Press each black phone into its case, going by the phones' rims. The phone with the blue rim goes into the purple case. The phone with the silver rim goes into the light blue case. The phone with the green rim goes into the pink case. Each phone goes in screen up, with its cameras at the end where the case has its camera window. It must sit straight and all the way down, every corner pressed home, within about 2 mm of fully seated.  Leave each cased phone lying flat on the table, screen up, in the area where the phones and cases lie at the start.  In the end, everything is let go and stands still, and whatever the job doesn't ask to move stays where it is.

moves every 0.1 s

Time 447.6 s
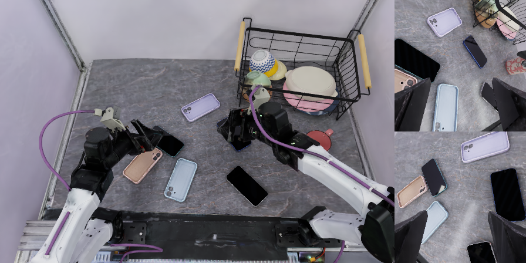C560 R516694375445546570583539540085 L456691367547531582577440479085

R504510492496497494500 L497508500496504505500
R507519484492493489500 L494516500492508511500
R511528477489490484500 L492522500489512516500
R512530473488488481500 L491518501490515518500
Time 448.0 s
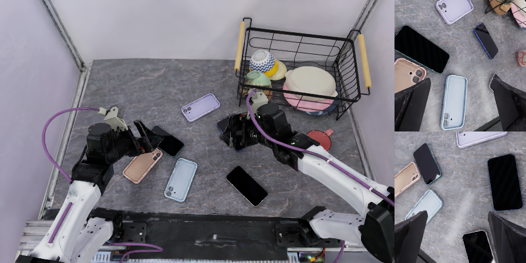C560 R519700370447557563585534540085 L455699368547545575581444483085

R511529472488486480500 L492512500493517519500
R511527472489486479500 L492512499493518519500
R510524473489485479500 L492511498494519519500
R510523472490484479500 L490513499493519520500
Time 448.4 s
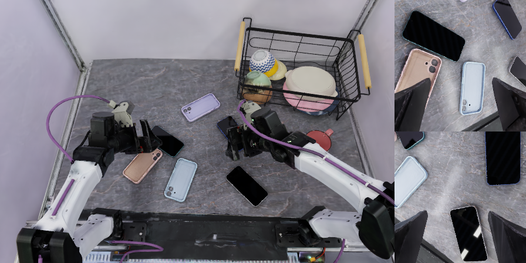C560 R523710363453573551586524545085 L453706368547561564587455478085

R511523473490485479500 L489515499493519520500
R513524473491485479500 L488516499493518520500
R513523473491485478500 L487516500493517521500
R514523475492486478500 L487516500493517521500
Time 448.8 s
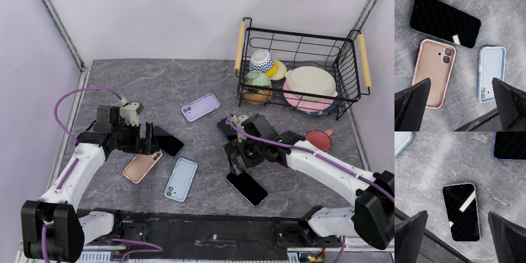C560 R526719353462586534583514555085 L450713368544575549589468469085

R514522477493487478500 L487515501494517521500
R514519480494488479500 L489513501495516520500
R513514486496490483500 L491509501496514517500
R509506493499493488500 L491508501497513516500
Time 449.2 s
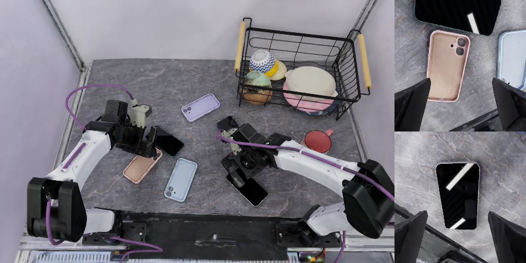C560 R530728345478595522577504564085 L446720367534587536589482459085

R506499499501496493500 L491507503497513515500
R503495502502498496500 L491507503497512514500
R502495502501498497500 L494503503498510511500
R501495503501498498500 L495501503499508509500
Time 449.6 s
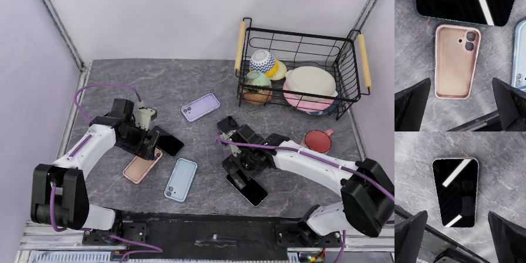C560 R531729345480596521576501565085 L444724367527592529587490453085

R501495502501498498500 L496499503500508509500
R500495503 L496500504499508509500
R500496502 L496501504499508509500
R499498501 L496501504498508509500
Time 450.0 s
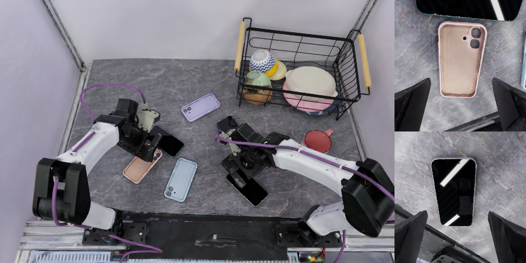C560 R531727345481596522575500566085 L443727367520595526585496448085

L497499504499507507500
L498496504500506505500
L500494504500504503500
L501493503501504502500
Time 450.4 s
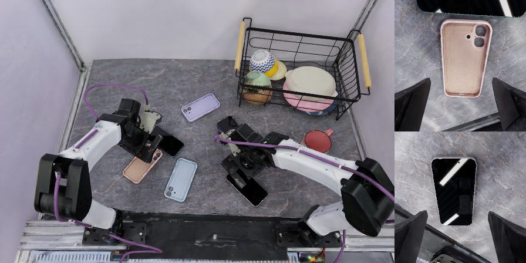C560 R531727345482596522575499566085 L442728367517596524584499445085

L501493503500503501500
L502493503501503501500
L502494503
L501497501
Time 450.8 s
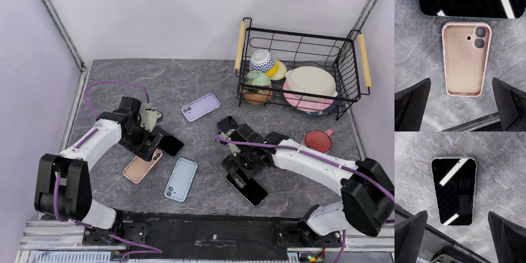C560 R531727345482596522575499566085 L442726368516595525583501444085

hold
hold
hold
hold
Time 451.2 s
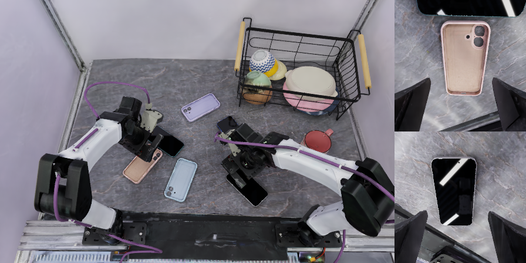C560 R531727345482596522575499566085 L442726368516596524582500443085

hold
L503511500
L505520499
L505523499
L504528496
L502526496
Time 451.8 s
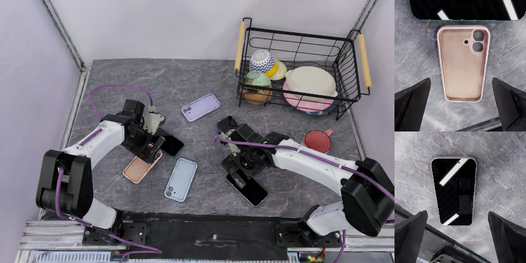C560 R531727345482596522575499566085 L443731368516596524581501442085

L501524498
L502522498
L501518498
L501513497
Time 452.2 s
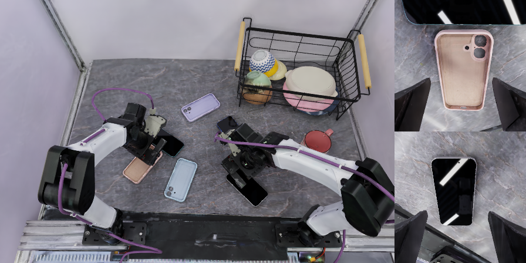C560 R531727345482596522575499566085 L443735369516596524581501441085

L501510496
L501509495
L500509494
L500512493
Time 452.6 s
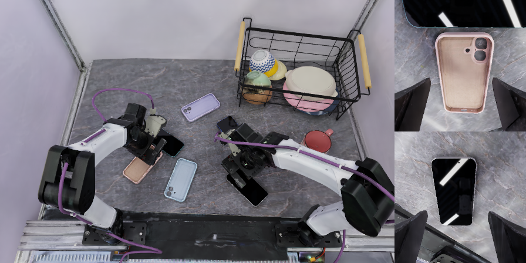C560 R531727345482596522575499566085 L444736369516595525581502442085

L500514493498498499500
L500513497
L501512500
L501509500
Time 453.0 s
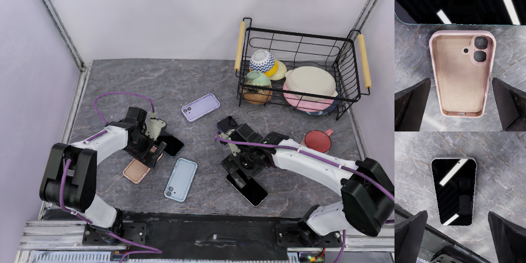C560 R531727345482596522575499566085 L443739368516596524581501442085

L501506500
L501504500
L501503499
L501503499
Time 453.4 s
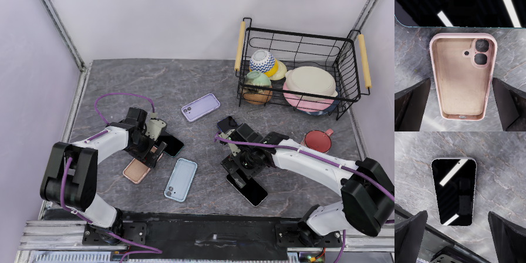C560 R531727345482596522575499566085 L443740368516596525582501442085

L501502498
L501502498
L501501498
hold
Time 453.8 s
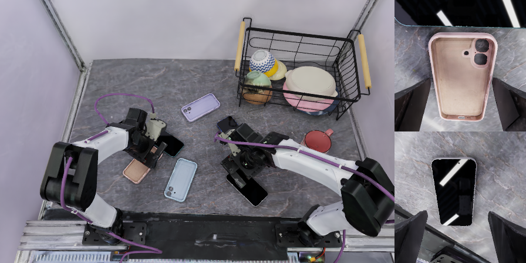C560 R531727345482596522575499566085 L443740368516596524582501443085

hold
hold
hold
L500500500500501499489
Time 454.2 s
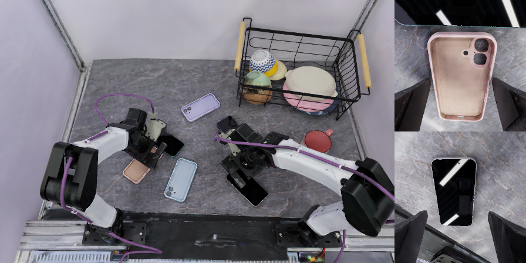C560 R531727345482596522575499566085 L444740368517596524582500443084

L500500500500501500489
L500500500500500500492
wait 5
L499489500
L498477500500499500500
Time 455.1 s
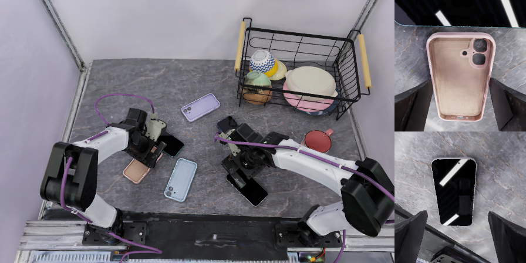C560 R531727345482596522575499566085 L444740368517596524582500443076

L498475500500491500500
L498472502501483500500
L499473506502476500500
L497475507502472501500
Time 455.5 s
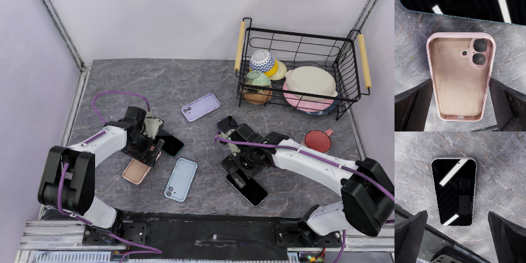C560 R531727345482596522575499566085 L443737366514596523589498454076

L496476506503471501500
L495476506503470501500
L494476506504470501500
L493477507504470501500
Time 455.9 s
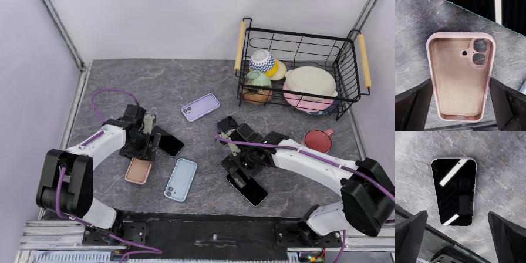C560 R531727345482596522575499566085 L442734366507596525598498479076

L491480507504470502500
L489481506504469502500
L487484507504469502500
L486486507504469502500
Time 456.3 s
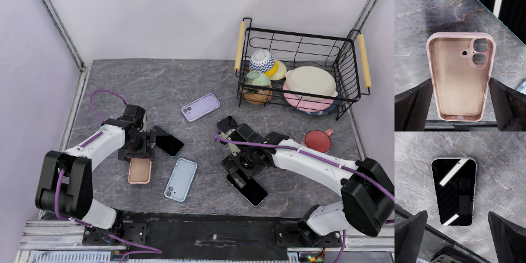C560 R531727345482596522575499566085 L440733365500597525600499504076

R499512498 L488489508504469502500
R497525496500498500500 L487491508504468502500
R497535495 L489494508504468503500
R501543492 L490497507504468503500
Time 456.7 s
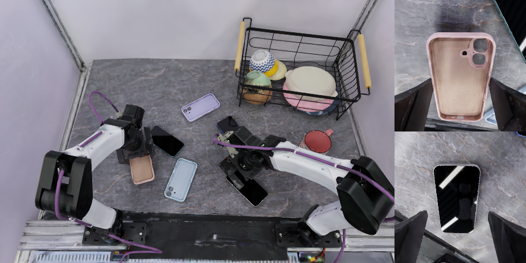C560 R529732345480595522574499568085 L439733365493596525595499530076

R503534494 L491497506503475503500
R502521497 L492500505502475503500
R502511498 L493502504501474503500
R503508497 L493507503501478503500
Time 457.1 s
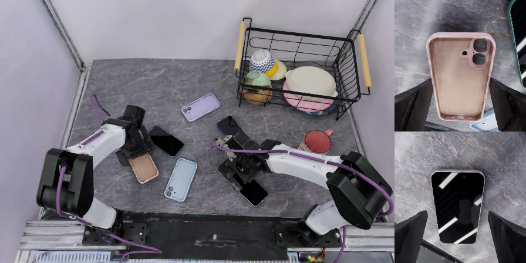C560 R528736346479595523573500568085 L438735366487596524586499551076

R506509494 L493509503501484504500
R507509493 L493509503501489504500
R508510492498500497500 L493509503502493504500
R507512493498500497500 L493508502501495504500
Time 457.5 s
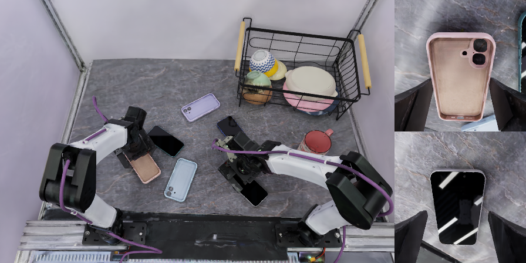C560 R529738345480595522573500568085 L437738366484596522581500559076

R505512495 L493506502501496504500
R502511499 L494505503501497504500
R501511501 L494505502502498503500
R500508501 L493504501501498503500
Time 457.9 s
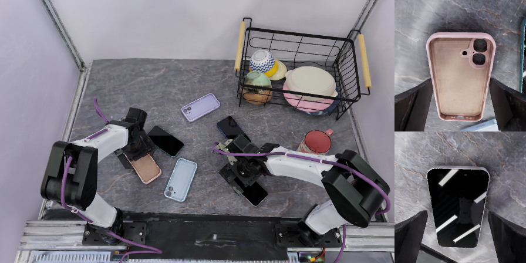C560 R530741344481596521573500568085 L437739366484596522580499560076

R500505501 L493503501501498504500
R500503501 L494500502501498504500
R501502501 L495500502501499504500
R502502500 L494500502501498504500
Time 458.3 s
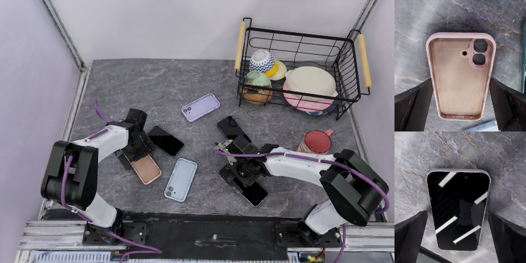C560 R529742344480596522573500568085 L437740366484596522580500560076

R502502500 L493499502501498504500
R502501500 L494499501501498503500
L496499500
L498499500
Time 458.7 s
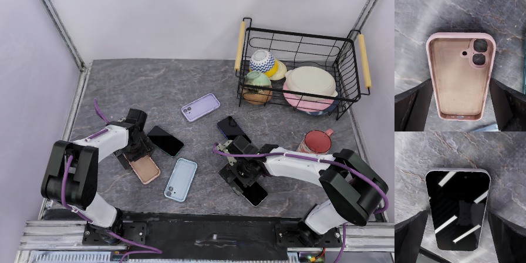C560 R530742344481596521573499568085 L436740366481596522579501562076

hold
hold
hold
hold
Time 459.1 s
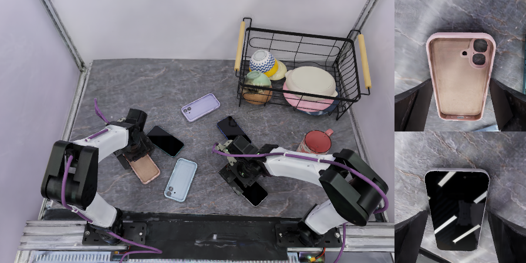C560 R530742344481596522573499568085 L436740367481595522579501562076

R500500500500500500473 L500500499500501500510
R500500500500500500473 L500501499500501500510
R500500500500500500481 L500500499500501500508
R500500500500500500488
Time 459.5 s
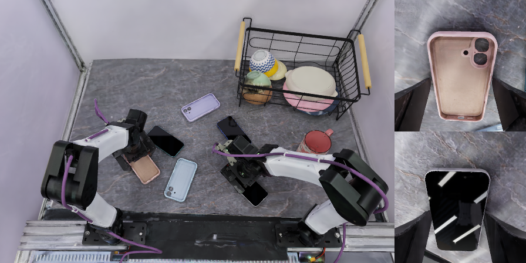C560 R530742344481596522573499568071 L436740366480596522579502562085

R500500500500500500487 L500495501
R500500500500500500487 L500492501
R500490500 L500482501
R499480500 L501472501
R497474500500494500490 L501458502
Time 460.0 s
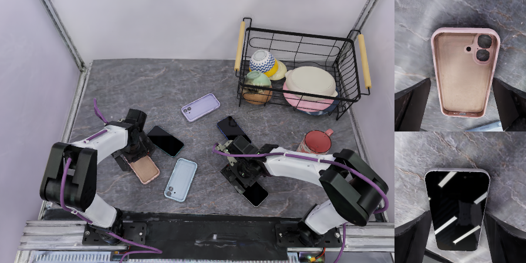C560 R531742343483596520573499568071 L435738365480596521579503562085

R495468501500488501490 L502447506
R490468504502486503490 L501453504
R484470504502480504490 L500468499
R480474502501475503490 L499484495
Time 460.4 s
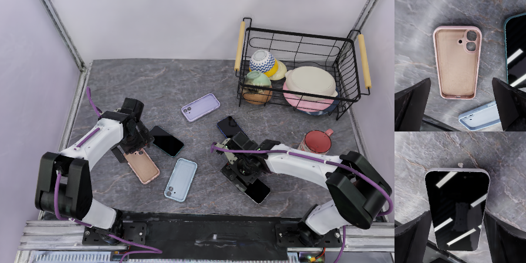C560 R530736344482597519566497575071 L436727367481595524579500562085

R474476501500470503490 L499492495497500500500
R469479502500468503490 L500492499
R469486501499468502490 L501491502
R470489499499468502490 L502491503
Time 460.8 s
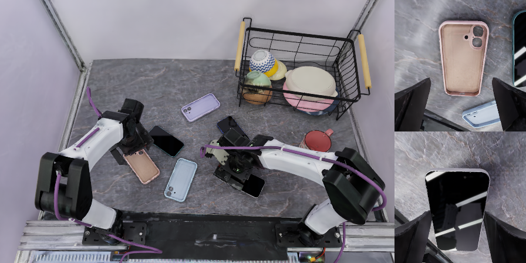C560 R524733344478596514545497589071 L435726366480596521579503562085

R470490499499467502490 L502492504
R469489500499467503490 L502494503
R468488501499467503490 L501497501
R468489500499467503490
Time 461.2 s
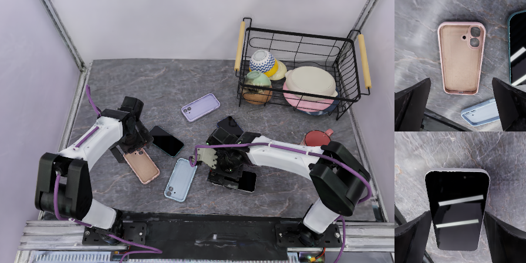C560 R517733344476597507519498598071 L436725366480596522579502562085

R469490499499467503490
R469490498498467503490
R469490498498467503490
R469490498498467504490
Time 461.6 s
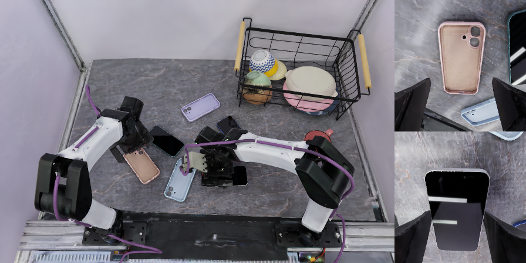C560 R510733345476597500492499600071 L436725366480596522579502562085

R469490497498467504490
R470490496497467503490
R470490496497467503490
R470490496497467503490
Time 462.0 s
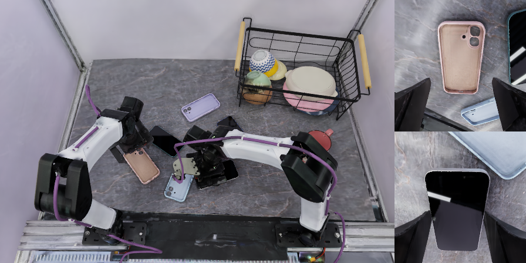C560 R502733345477597493465499594071 L436725366481596522579502562085

R472491495497467503490
R473491494497467502490
R473491493497467502490
R473491493496467502490
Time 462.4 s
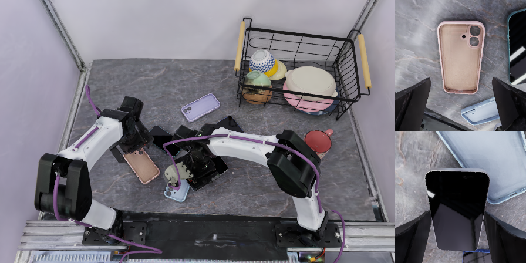C560 R494733346480597487441499581071 L436725366481596522579501562085

R474492492496467502490
R474493493496467502490
R483493492496475502490
R485493491495477502490
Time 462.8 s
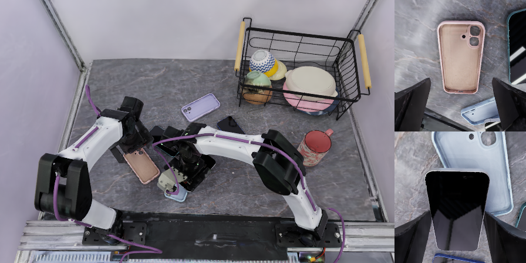C560 R488734347485597482423499563071 L436725366481596522579501562085

R487493491495479502490
R484493492495479502490
R487493492495484502490
R490494490495485502490
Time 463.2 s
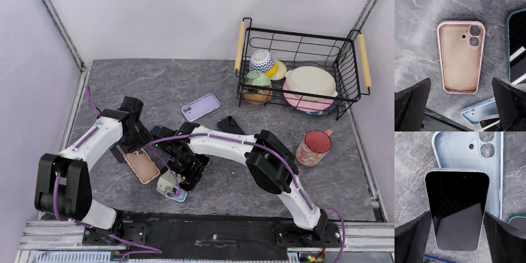C560 R485735347487597480415499552071 L436725366481596522579501562085

R492494490495486501490
R490494491495485502490
R488494492496485502490
R489495491496485502490
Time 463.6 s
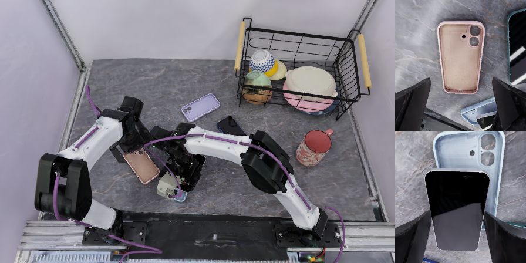C560 R482737347490597478409500542071 L436725366481596522579501562085

R492493491495489502490
R494492492495492502490
R497491492496494501490
R497490492496496501490
